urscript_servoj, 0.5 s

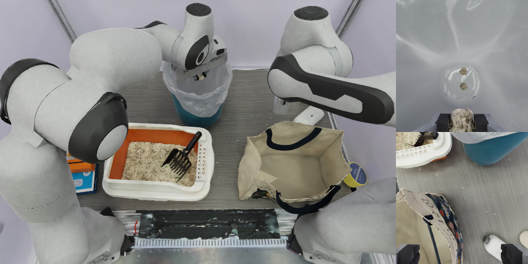R joints -34 -28 -1 -147 -1 118 -6, 356 -225 338, -2 -1 -100, 96 -27 -1, 77. L joints -9 19 28 -109 -8 129 -10, 521 19 263, 8 0 -100, 43 -90 3, 21. Camera -123 15 956, 50 2 -86, -1 -100 -3
servoj([-0.5981, -0.4893, -0.0246, -2.5649, -0.0190, 2.0582, -0.1088]) # right
rq_move(3) # right
servoj([-0.1484, 0.3271, 0.4830, -1.9100, -0.1337, 2.2589, -0.1726]) # left
rq_move(186) # left

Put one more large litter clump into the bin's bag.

rq_move(1) # right
servoj([-0.1201, 0.3313, 0.4773, -1.8974, -0.1580, 2.2884, -0.1087]) # left
rq_move(119) # left
